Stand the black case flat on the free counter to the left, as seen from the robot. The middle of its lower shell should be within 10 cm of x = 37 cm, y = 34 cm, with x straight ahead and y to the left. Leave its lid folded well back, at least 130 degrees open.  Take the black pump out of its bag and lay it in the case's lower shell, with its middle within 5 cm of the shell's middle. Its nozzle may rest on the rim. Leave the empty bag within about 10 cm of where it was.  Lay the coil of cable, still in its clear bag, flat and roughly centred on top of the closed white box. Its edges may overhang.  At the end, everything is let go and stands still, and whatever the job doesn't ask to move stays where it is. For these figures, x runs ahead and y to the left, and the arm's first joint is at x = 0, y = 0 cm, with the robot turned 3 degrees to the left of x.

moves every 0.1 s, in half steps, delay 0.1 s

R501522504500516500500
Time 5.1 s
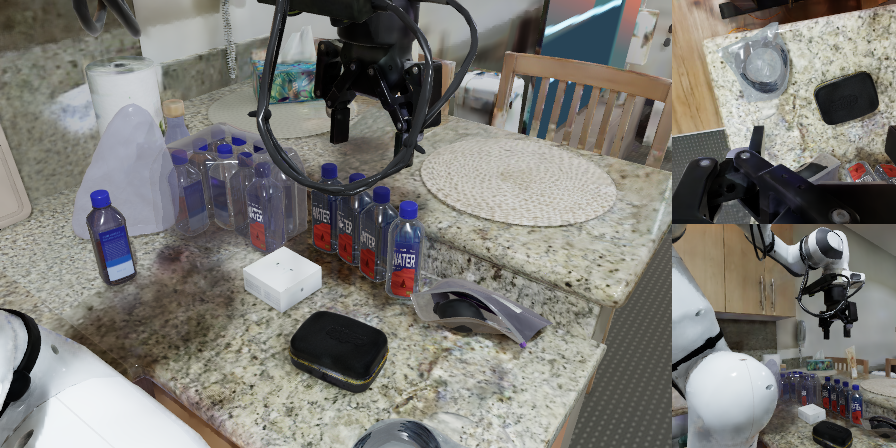C532 R508571390496600491434504575087e443506297

R501544508500532498500
R502564512501544496500
R504574515503550496500
R503576517503554496500
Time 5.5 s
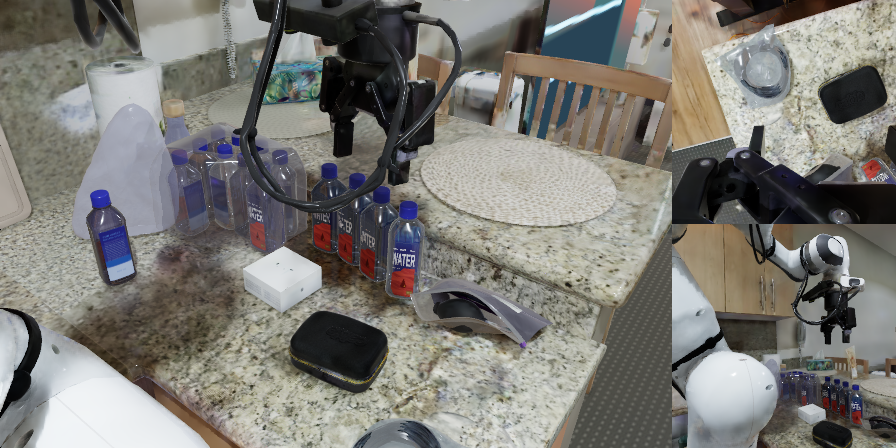C532 R508578390496600491447506585087e443506298

R504574515505556497500
R504574515505558497500
R504574515505558497500
R506574515505556497500
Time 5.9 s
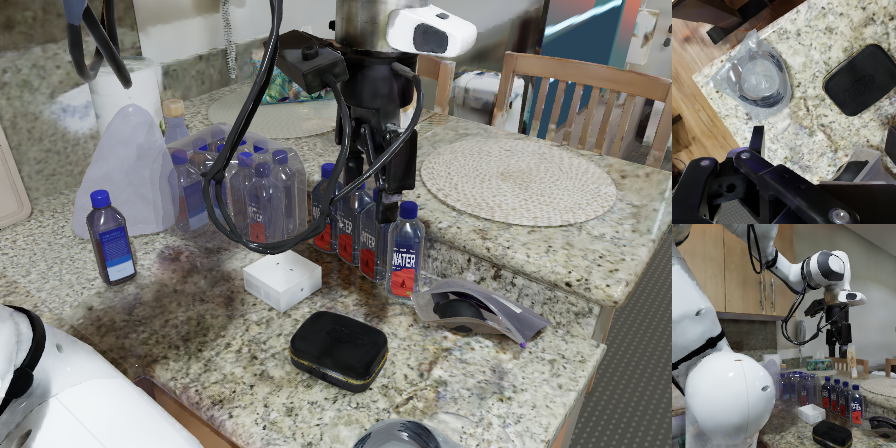C532 R508589392496600493472506596087e443506300

R506574515503556496500
R506572515503556496500
R505572517503558496500
R505572517505558497500
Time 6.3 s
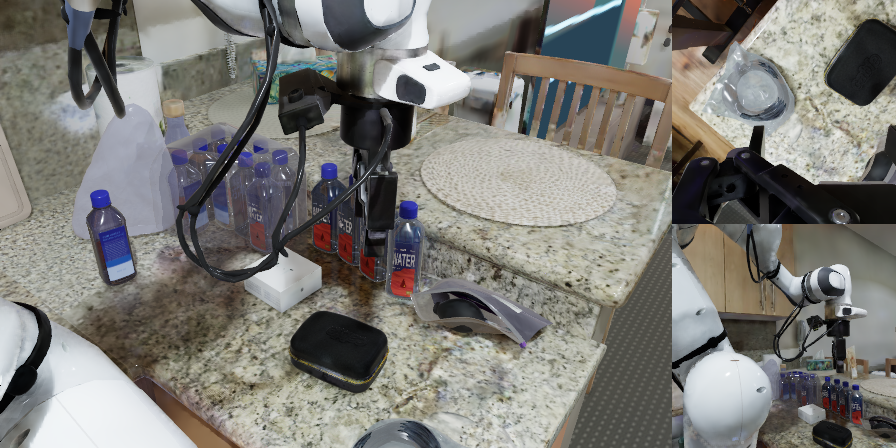C532 R508599394496600494495506600087e443505303

R505574517505558497500
R506574515505556497500
R506574515503556496500
R506574515503556496500
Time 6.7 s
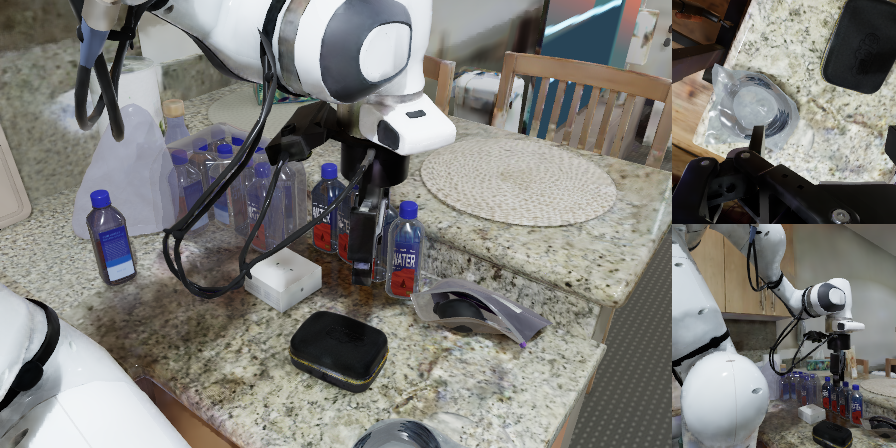C532 R509610396496600496523505597087e444505307

R506574515502558498500
R505574517504558499500
R507574517504558499500
R508574515505556497500
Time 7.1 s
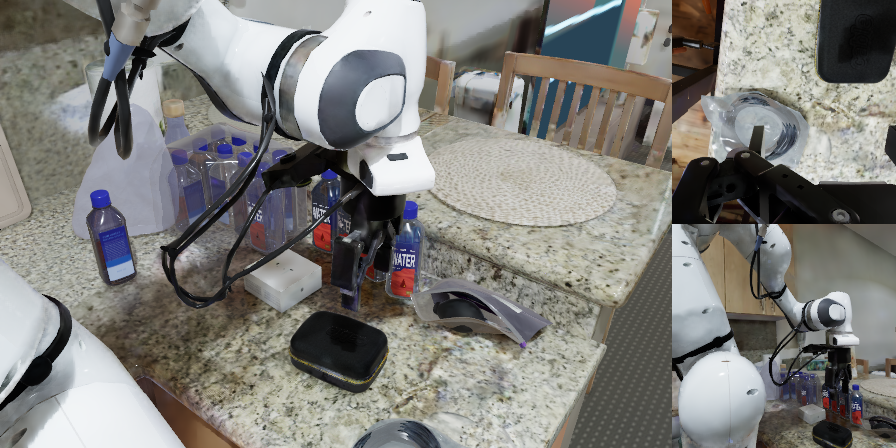C532 R509621397497600497548504587087e447504312

R508576515503556496500
R506576515502556498500
R505576517502556498500
R507570517502554498500
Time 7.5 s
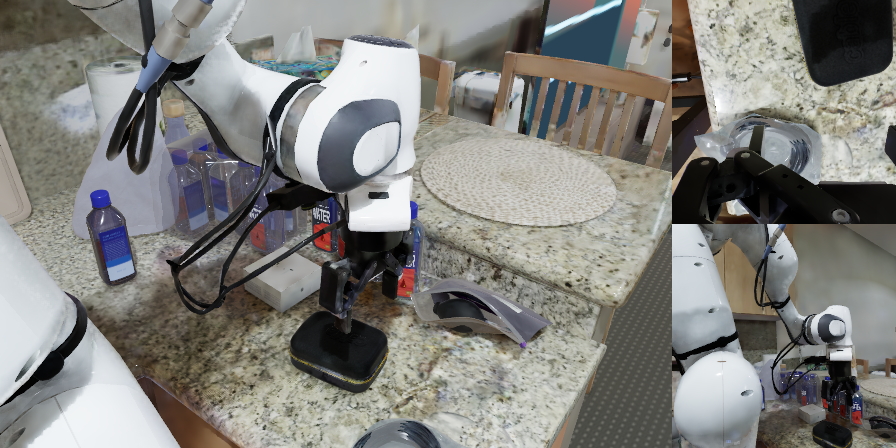C532 R509633399498600498573502569087e452504318

R510564516502548498500
R510554512503540496500
R511536508501528496500
R511530506501522496500
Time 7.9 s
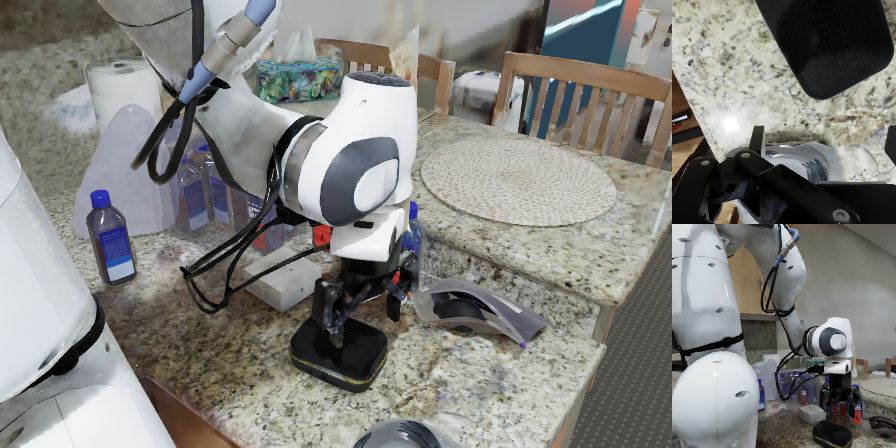C532 R509641401498600499585502552087e457504324

R511524506501520496500
R512524504501520496500
R512524504501518496500
R512524504501516496500
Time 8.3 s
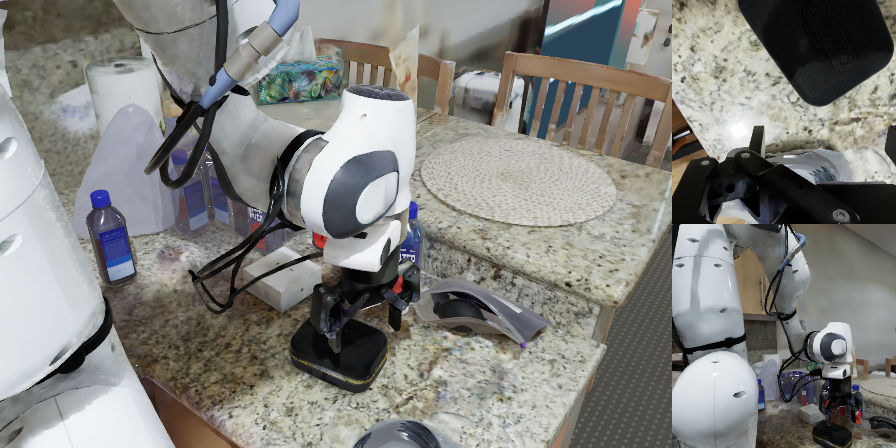C532 R509644402498600500590502544087e460504326

R512524504501516496500
R510522504501516496500
R510516502501512496500
R510510502501508496500
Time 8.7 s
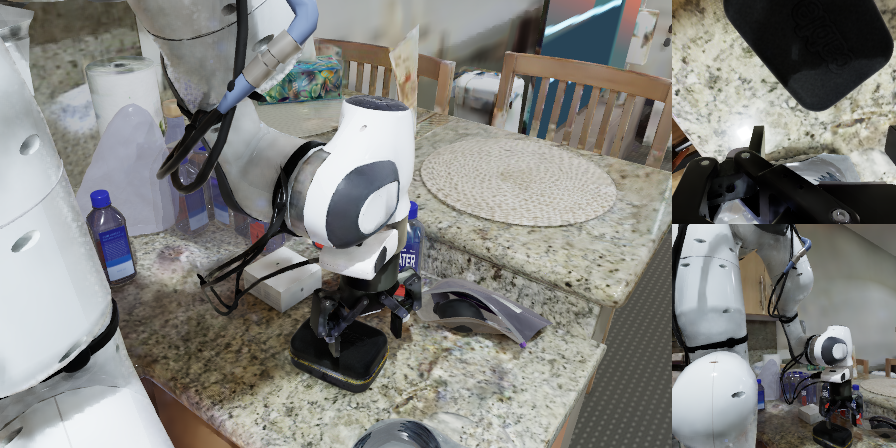C532 R509647402499600500592501539087e463505327

R510506500
R510504500
R510502500
R510502500
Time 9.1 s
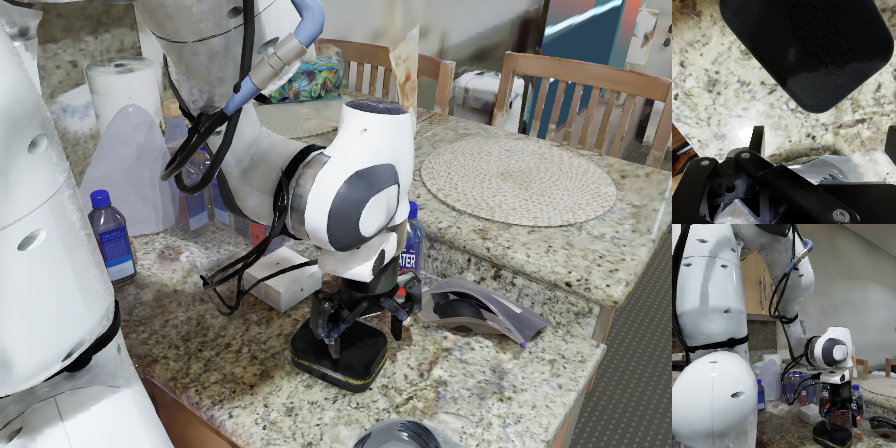C532 R510648402499600500593501537087e463505328

R508502499
R504502499
hold
hold
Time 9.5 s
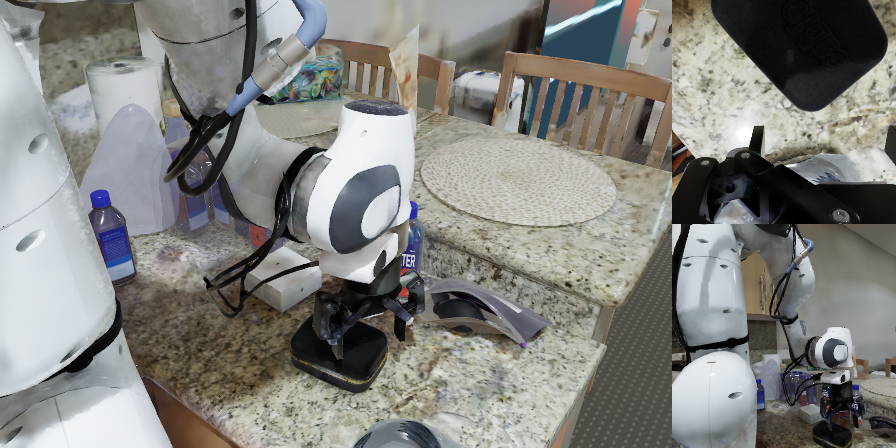C532 R511648402500600500593500536087e464505328

hold
hold
R494528509
R491556519500502500500
R489564520
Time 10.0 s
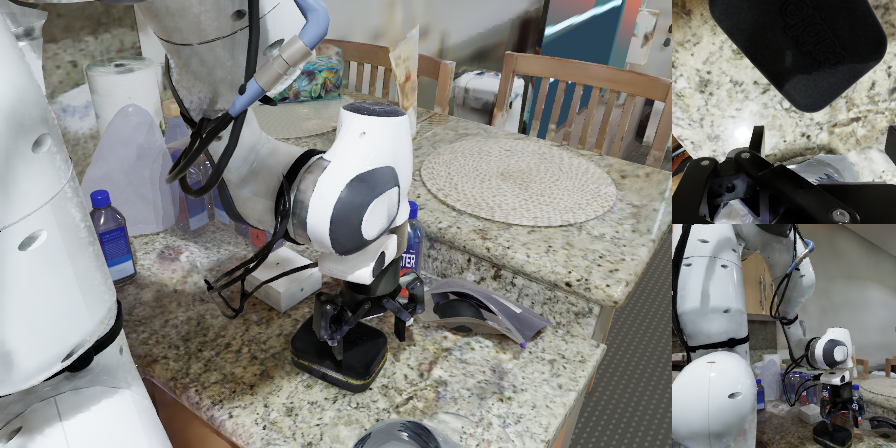C532 R511650403502600500593498536087e466506330

R489576519
R494580515
R496566524
R497552532
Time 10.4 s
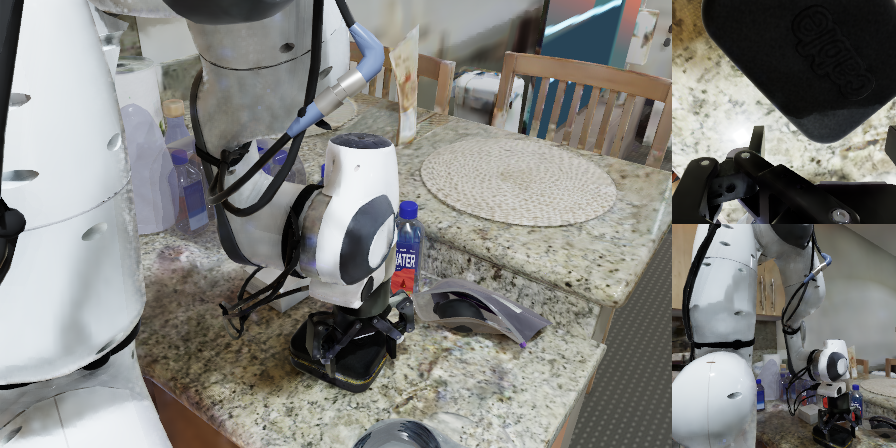C532 R508661404502600500593498536087e475508335

R489532541499492504500
R479516545500482502500
R468506548500470500500
R460502546500462500500
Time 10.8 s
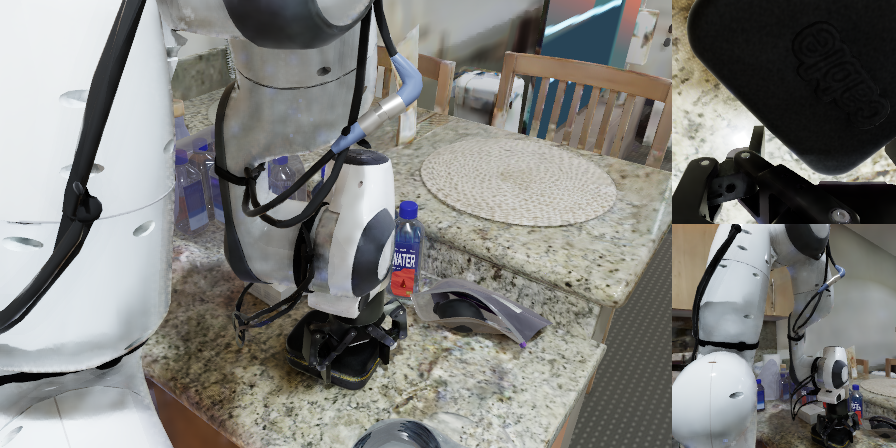C532 R505665409500600500591499541087e480511339

R454500547500452500500
R452500547498446502500
R452500545498444502500
R453502541496442501500
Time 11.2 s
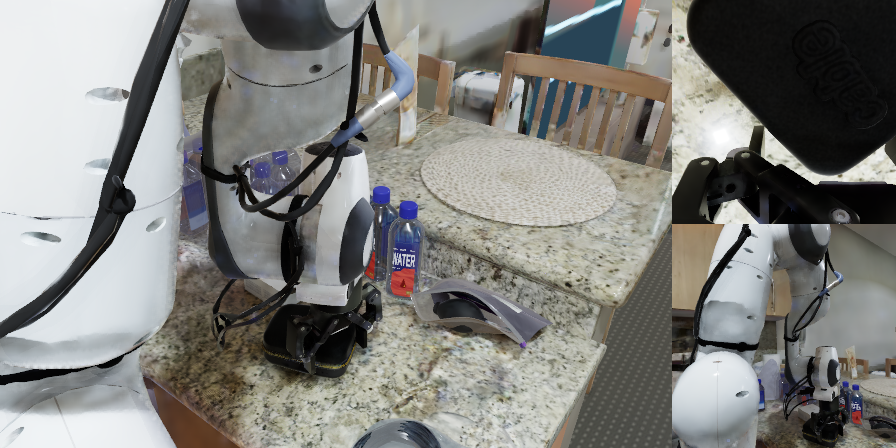C532 R497664415500600502579498561087e480512342

R456502538496442499500
R456502534494442499500
R457502532494442499500
R455502531494440499500
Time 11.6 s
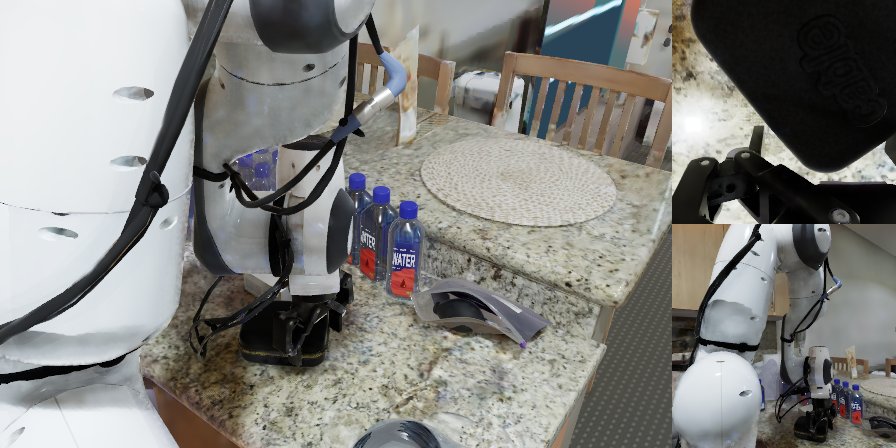C532 R491664420500600503562497578087e480513344

R455502529492440499500
R455502529492440499500
R453502529492442499500
R453504529492442499500
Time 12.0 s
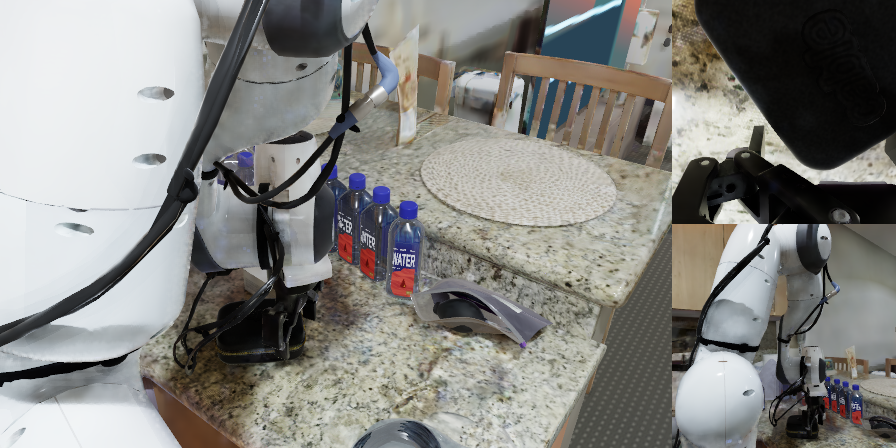C532 R482664426500600504534497594087e480514346

R451504527492442499500
R449504526492440499500
R450504524492440499500
R450504524492440499500
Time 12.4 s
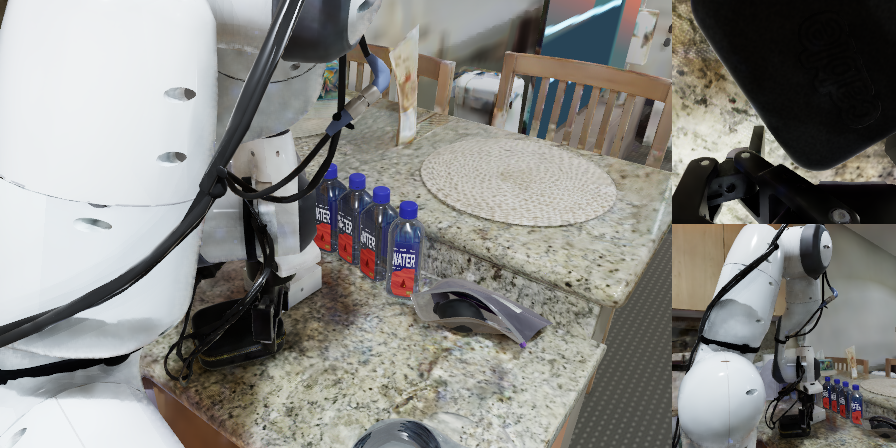C532 R473664430499600504507496600087e480515349

R454500523492444497500
R458498522492446497500
R485468518492462497500
R510440514492476497500
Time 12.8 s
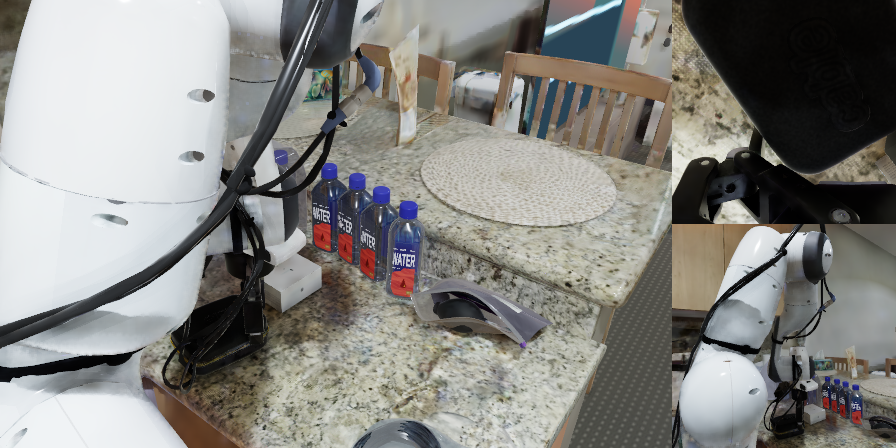C532 R466663434499600503482496598087e480516350

R524434500495496505493
R529436484496508514493
R525454468499520522487
R517474454498524528492
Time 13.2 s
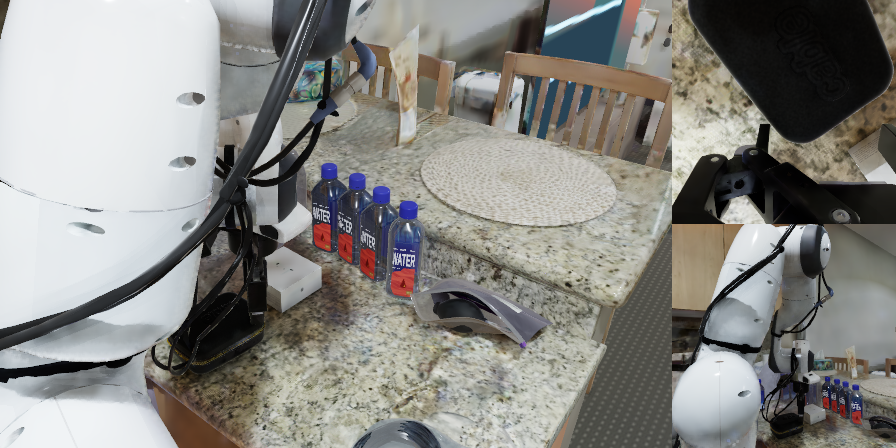C532 R468655436491600505486494599078e480513346

R512490447499528532485
R508498451503530533491
R505502454505532535485
R503502456507532533492
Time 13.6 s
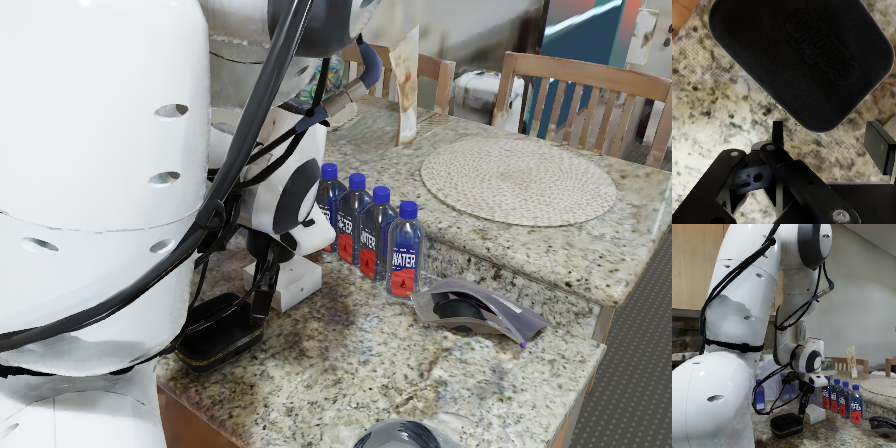C532 R469654430474596509505493600061e481512340

R503502458507532535491
R500504462507532535500
R497506465508532538500
R493506468510534540500
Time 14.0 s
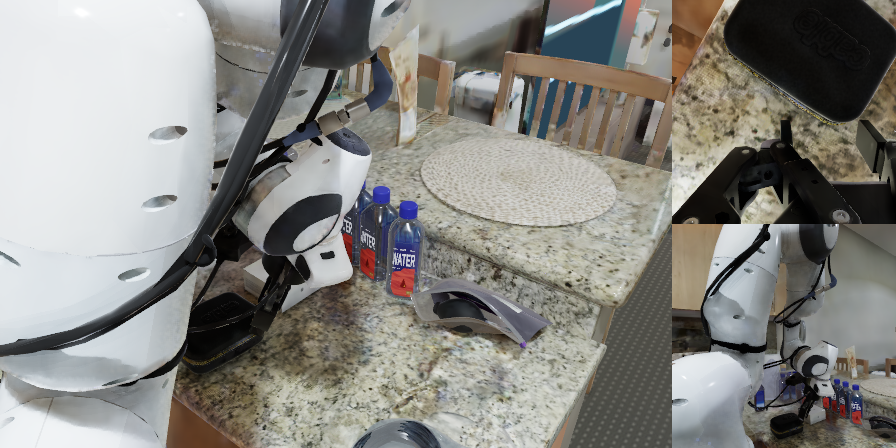C532 R471654424461591517525493597052e486511335

R490504472510534540500
R490504474512534542500
R487504478512534542500
R485504481513536545500
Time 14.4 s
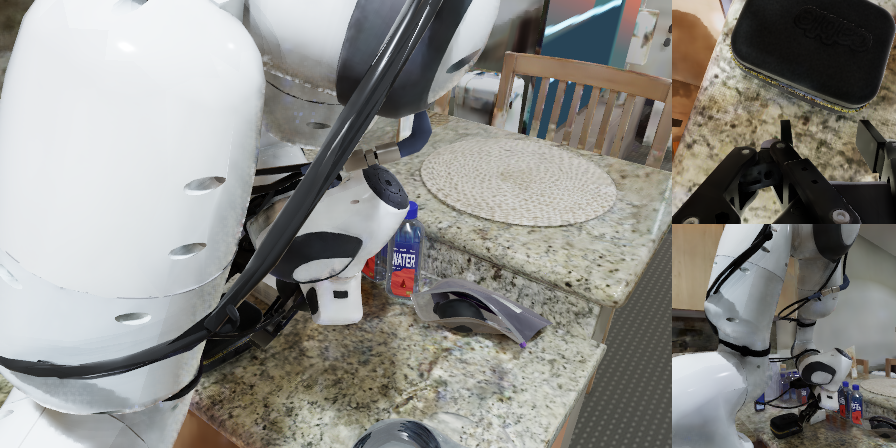C532 R472655419450582528544496590052e496514328

R479510491511526534500
R476514498510516526500
R473516504507508517500
R477520502504504511500
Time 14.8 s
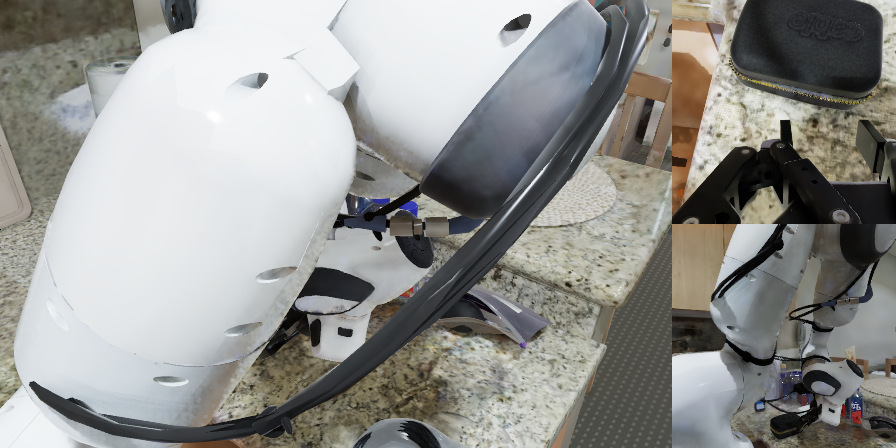C532 R471657418444574538555499584052e507520322

R480524499503502509500
R482526499503500507500
R482526497
R484522499
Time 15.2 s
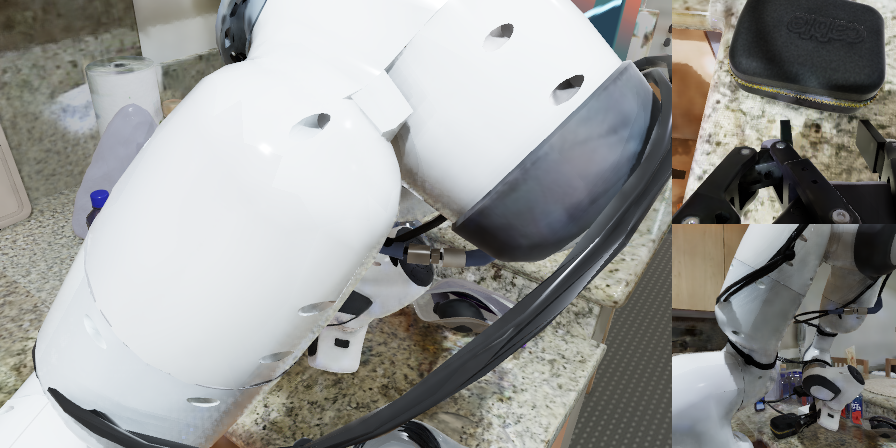C532 R470659418442572539556499583052e512524321

R486516500
R488514500
R490512498
R490512498
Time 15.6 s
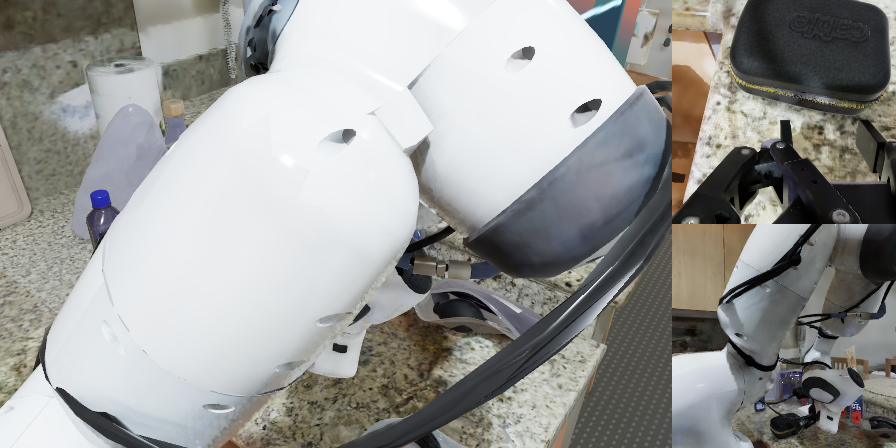C532 R470659418442571540556499583052e513526322

R490512498
R492510501
R495504503
R501500504
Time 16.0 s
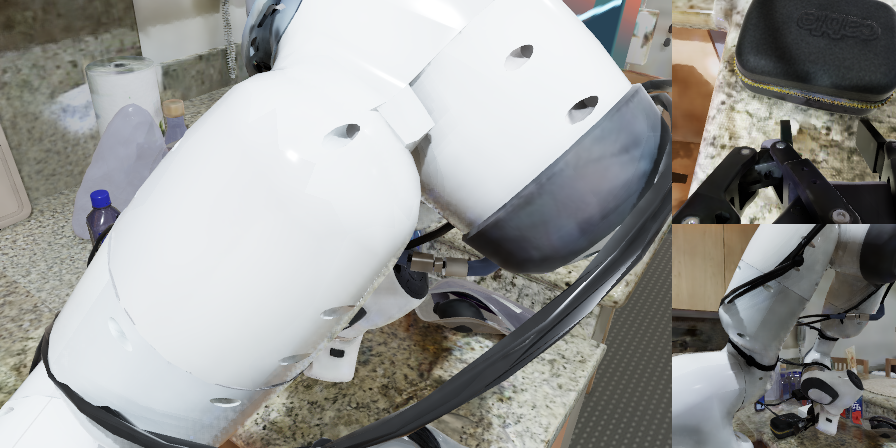C532 R468661417441571539555500583052e514526323

R503498505
hold
hold
hold
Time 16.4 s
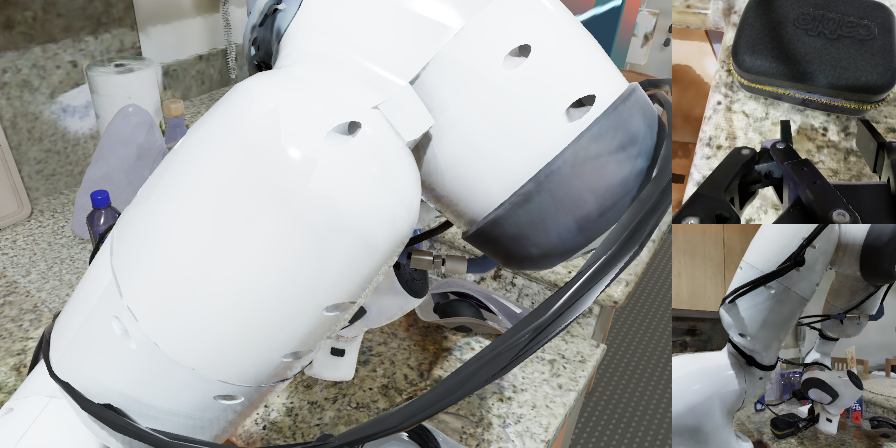C532 R469661418442571539555499583052e514526323

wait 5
R484512497500514502500
R472524496500528502500
R462530498500530500500
R451526502502528502500
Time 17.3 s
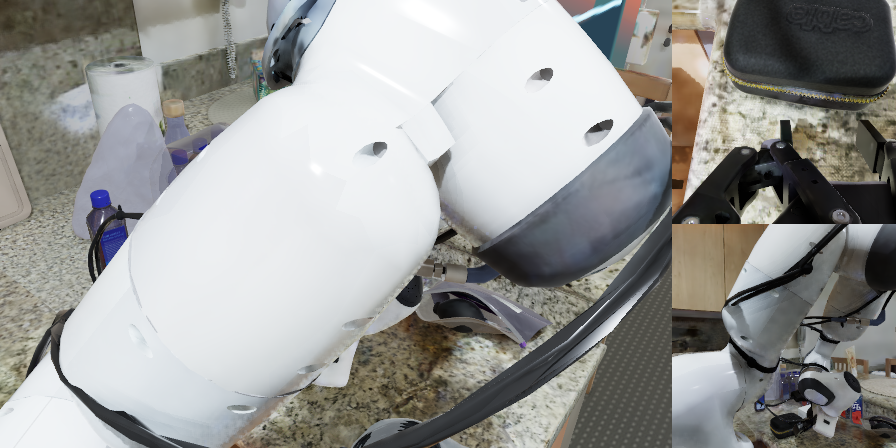C532 R468664417446572544563500577052e519532323

R456510511503518505500
R465496519503512505500
R476486521504506503500
R487480520
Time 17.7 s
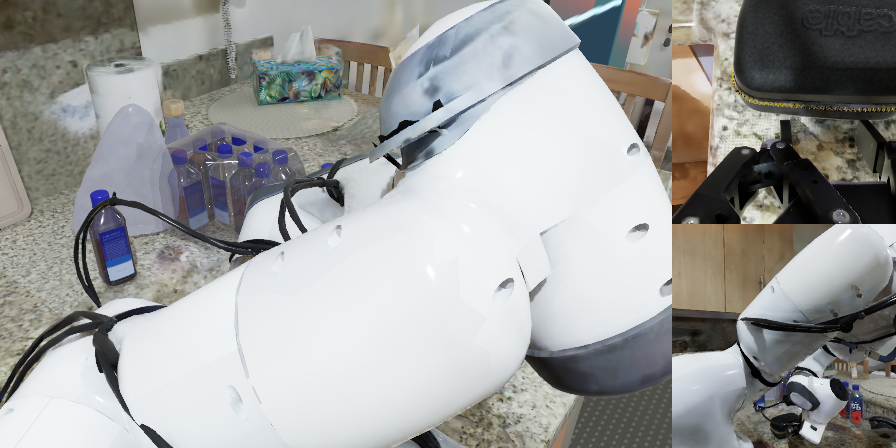C532 R462666418447571548568502573052e528544322

R493478517
R495478517
R497476516
R498474514499502494500
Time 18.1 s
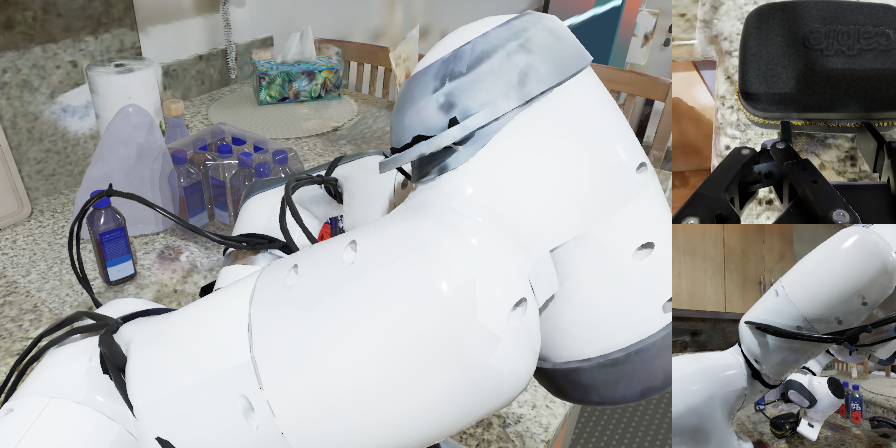C532 R460664420447569549568501573052e529545322

R498468514499504494500
R500464512497504493500
R500460510497504493500
R501460508497504493500
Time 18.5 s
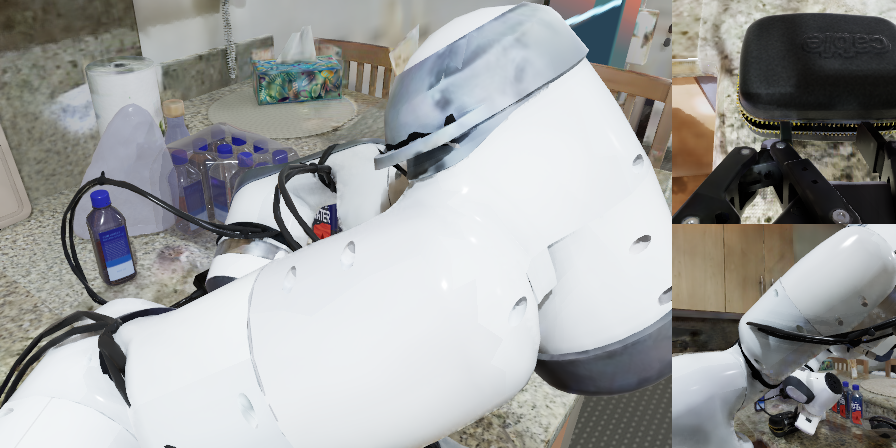C532 R458659423447569550568500573052e528543323

R499458508497502495500
R495456505495502495500e443422503
R483448516495502495500
R474444526495502495500
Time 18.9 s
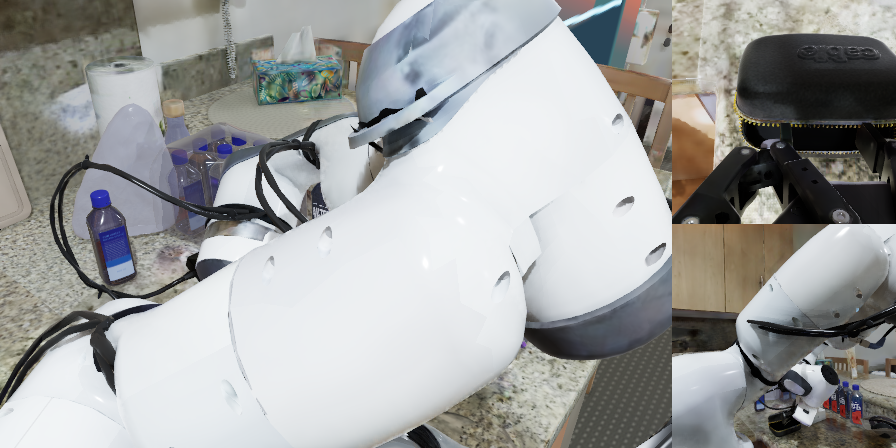C532 R455653425448569550569500573052e524538324

R461446540491502491500
R449454551488502488500e376394569
R459470542488502488500
R458480548481500479500
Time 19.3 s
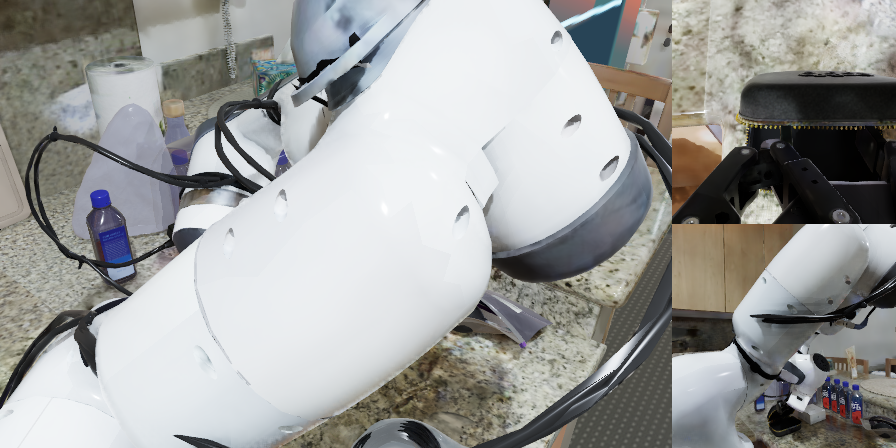C532 R448646431448571548569501573052e513528330

R457484554476502472500
R473490544478502472500e273384551
R477500543475502464500
R491498533481502467500
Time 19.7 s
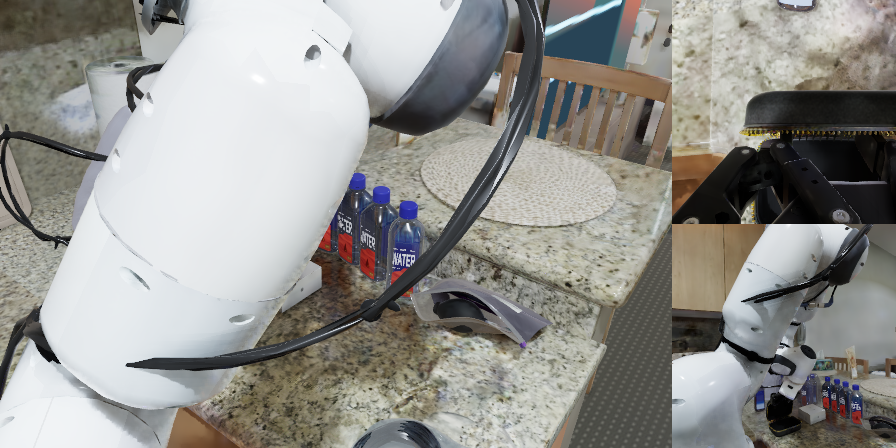C532 R439645438453579540568503573052e492517340

R491504531479502468500
R496496528482504473500
R489502529480504473500
R493502521483504477500
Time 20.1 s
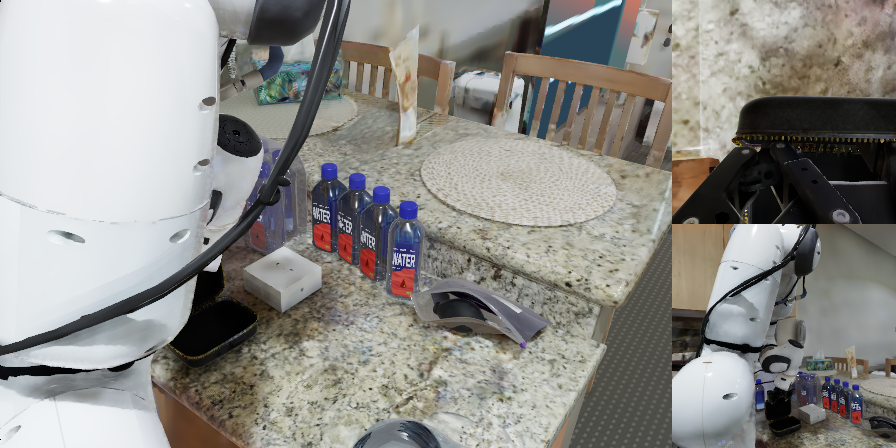C532 R436647443465588532568500573052e472512346

R482512525478504474500
R487508516483504481500
R511462510488504488500
R534414501493504495500
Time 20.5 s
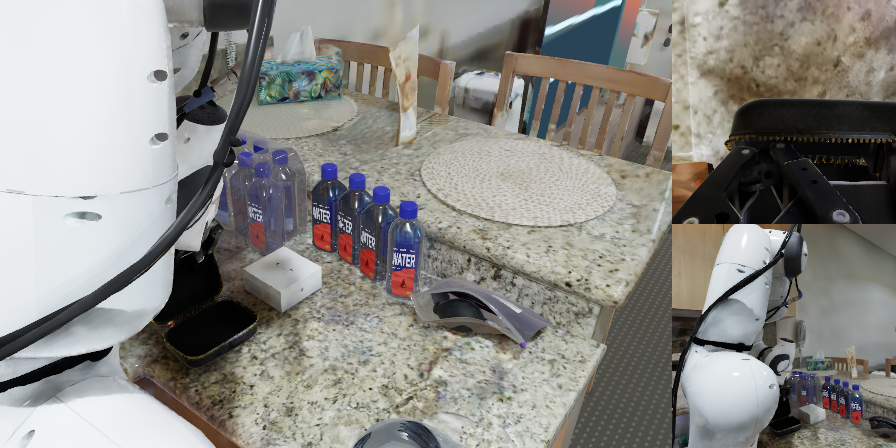C532 R433649446473593525568500573052e465511347

R541416496495504495500
R534436491497504495500
R517466484
R505488483
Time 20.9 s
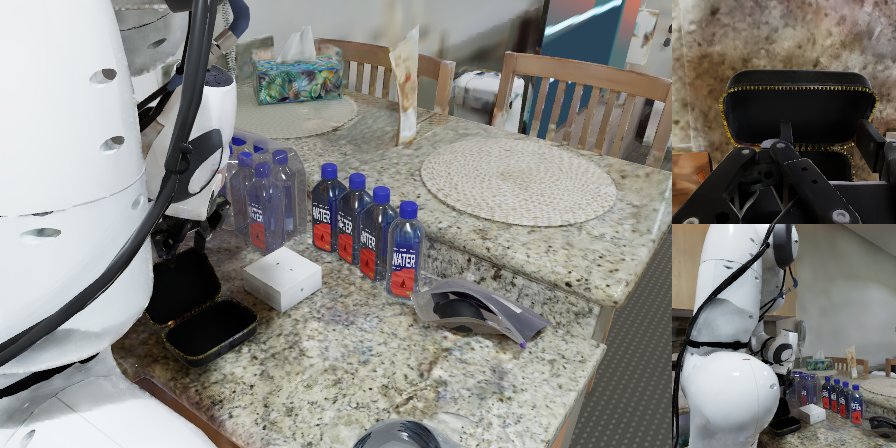C532 R438638448475593525569500572052e461508341

R503500482
R505502483
R506500487
R506498491
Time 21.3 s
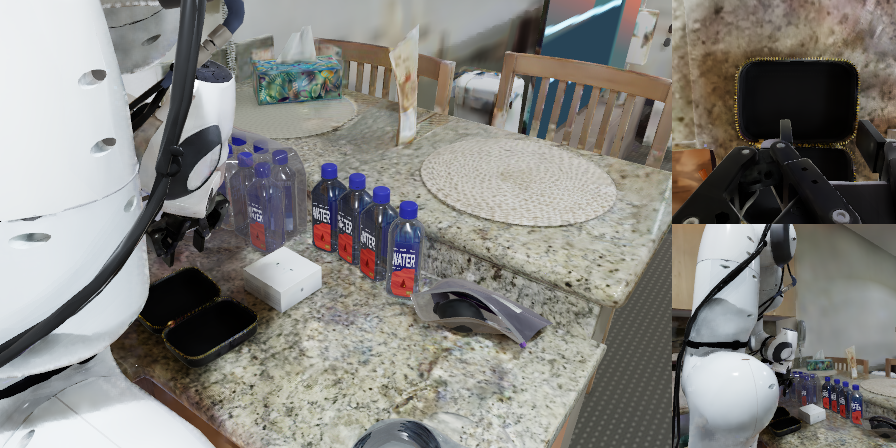C532 R438639447474594524569500572052e461508340

R503496494
R501496496
hold
hold
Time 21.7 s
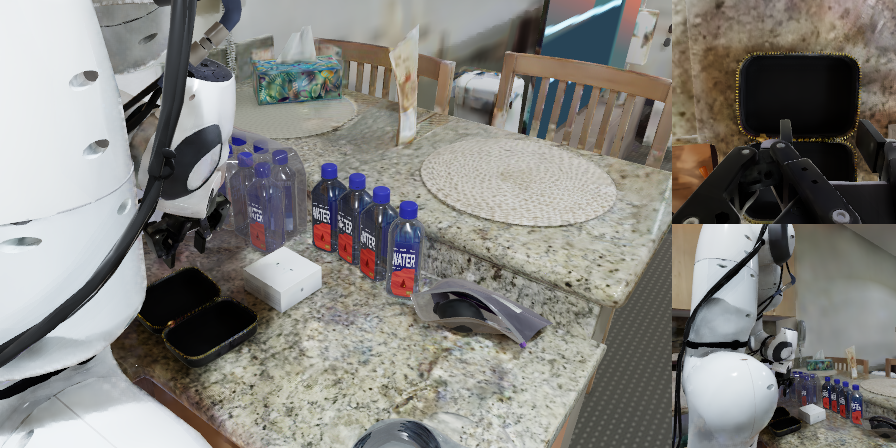C532 R439638446475594524569500572052e460508339

hold
hold
hold
R529500496500502498500
R558500491503502494500
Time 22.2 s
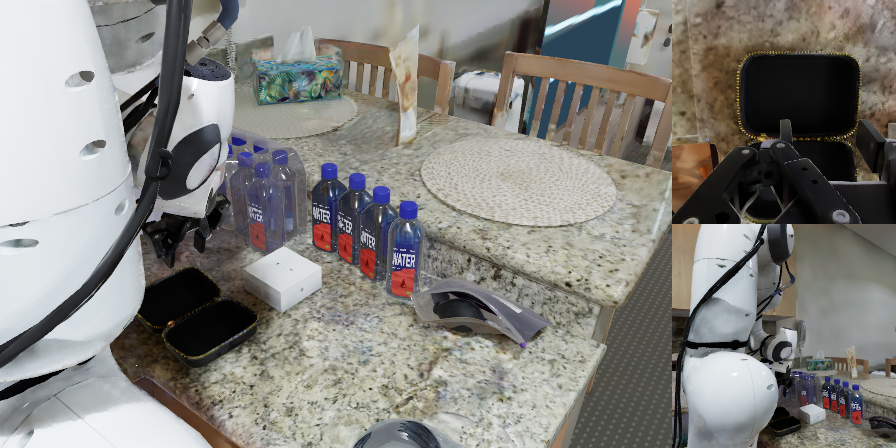C532 R439638445475594524569500572052e460507338

R585498485503500492500
R573498487503498492500
R575496486503496492500
R577496484505496493500
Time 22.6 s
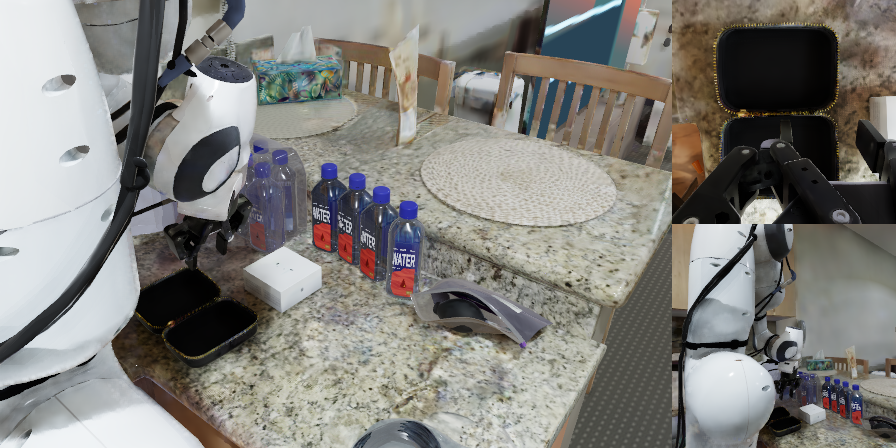C532 R450638444479594525571498570052e460507336

R590496482506496491500
R571498485503496492500
R574496483503496492500
R577496484503496492500
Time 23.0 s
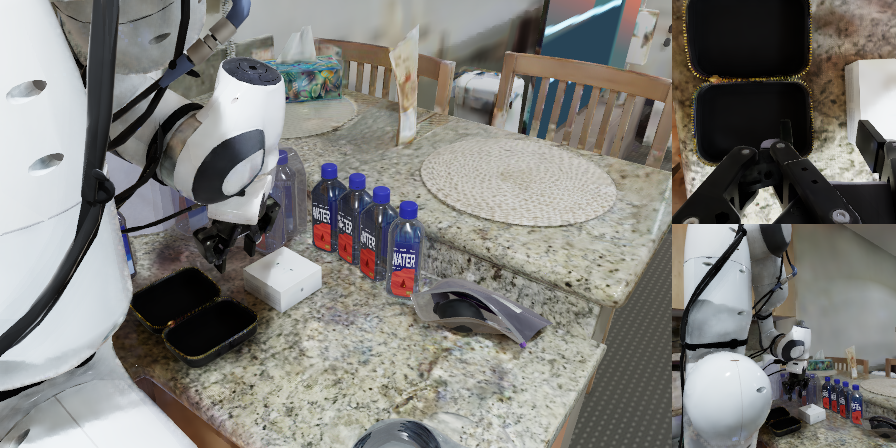C532 R461638442482595527572494569052e460506334

R590496482506496491500
R571496485503496492500
R573498485503496492500
R577496486503496492500
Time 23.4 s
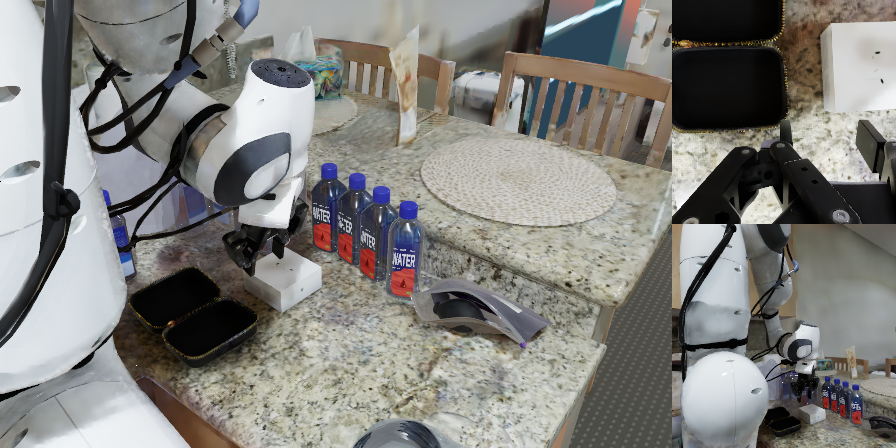C532 R472637440485595528572491569052e460506333

R588496484506496491500
R571498485503494492500
R573498485503496492500
R577498486503496492500
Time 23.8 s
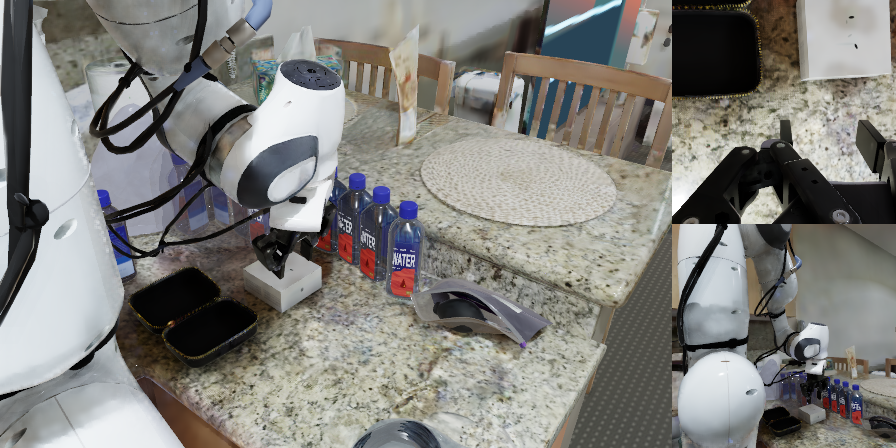C532 R484637437489595530572487568052e461506332

R590498484506496491500
R573498487503494492500
R577500488504496490500
R581498489506496491500
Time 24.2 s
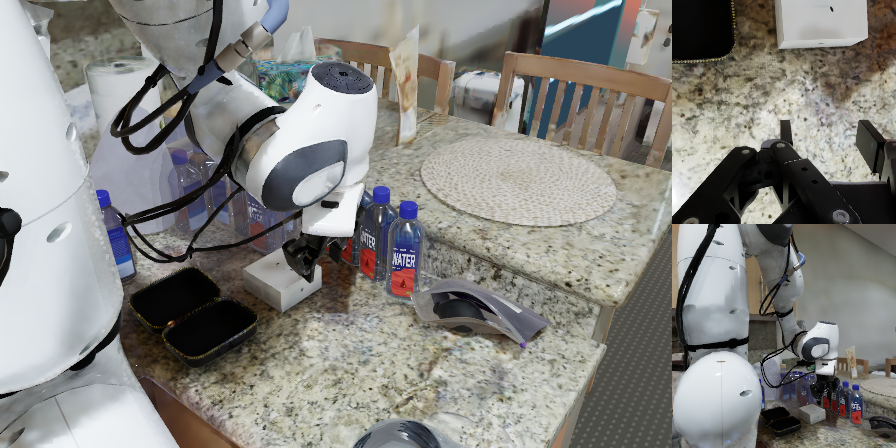C532 R496636434491595531572485567052e463505331

R593498488506494489500
R576498494506494491500
R582498497506496489500
R585498499506496487500
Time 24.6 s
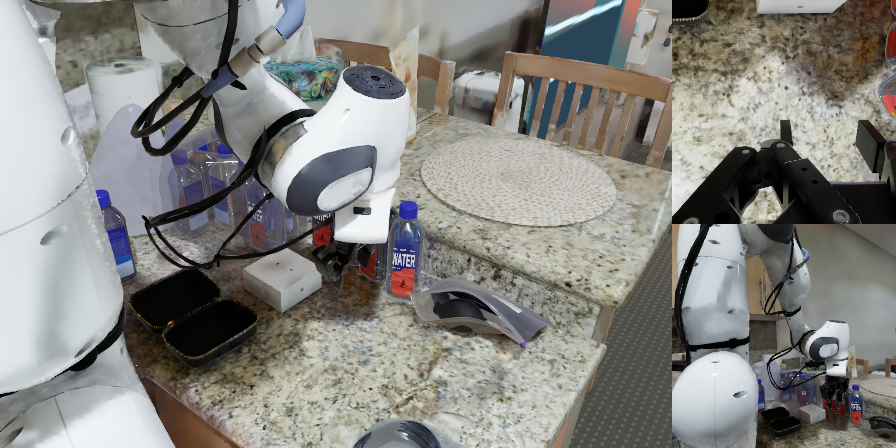C532 R507636431494595532572482567052e464505331

R597498499506498485500
R608500499508500473500
R614504498508500463500
R589510500508500465500
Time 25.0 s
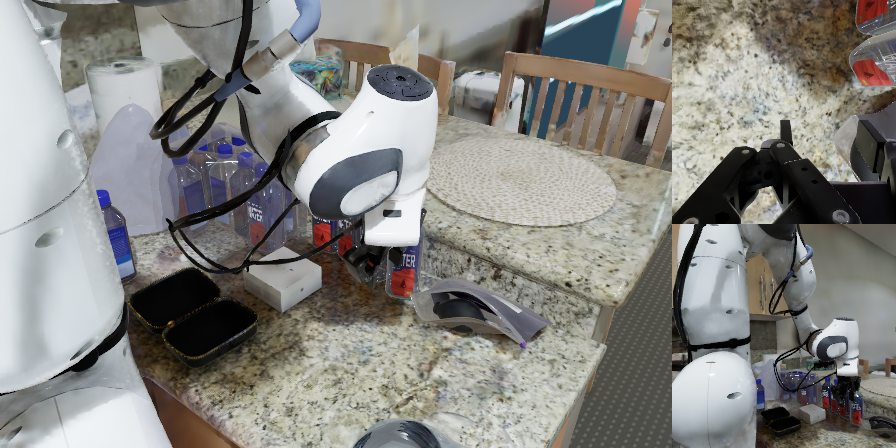C532 R519634429503594535572474565052e466506331

R583516497506502462500
R573514499505504466500
R561514501507504471500
R546514505508502477500
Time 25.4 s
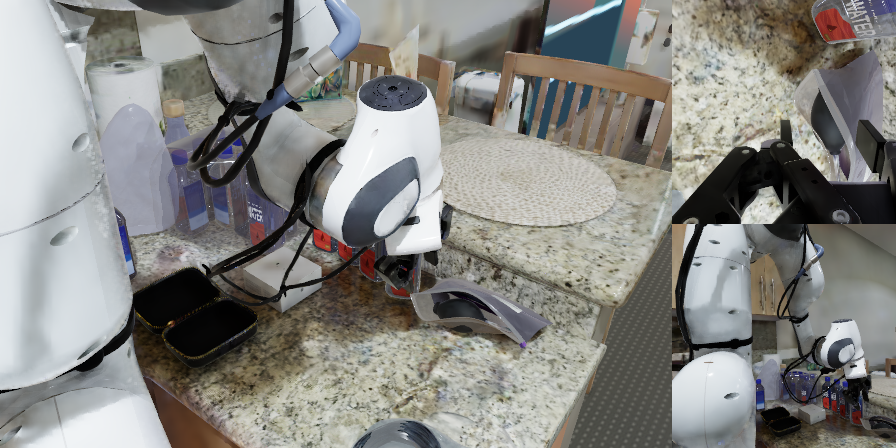C532 R533634427523591535567459562052e471506331

R532528517508500485500
R522536526509498493500
R519540535507496497500
R518540541506494499500e535526558
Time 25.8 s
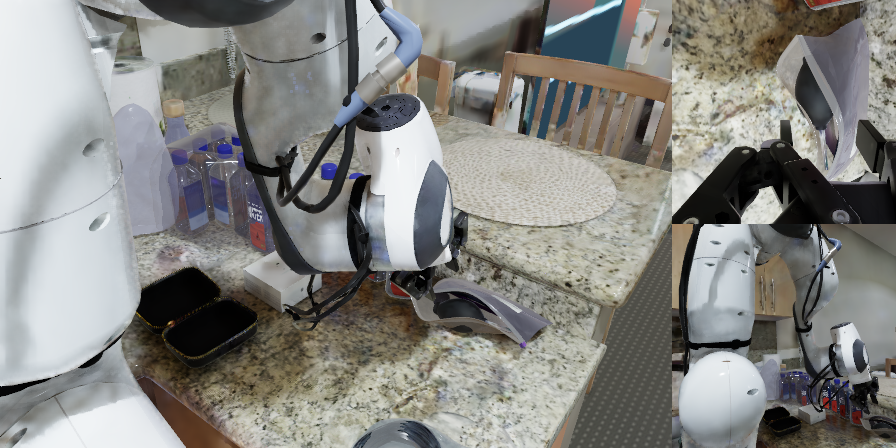C532 R539636425529589536566454560052e475508333

R516536541504494499500e529524557
R512534538504492499500
R513530534503492496500
R515528531503492496500
